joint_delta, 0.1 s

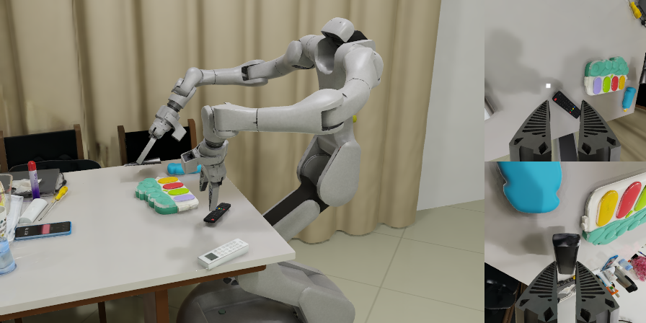R joints -68 -65 -13 -86 -82 51 13, 626 -400 75, 63 23 -74, 11 92 37, 45. L joints 15 50 76 -82 -166 56 62, 500 98 102, -2 -41 -91, 7 -91 40, 79. Camera 969 1680 827, -33 -88 -34, -94 35 0

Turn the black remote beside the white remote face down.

R517491483500463506493494 L432543577442495444512501
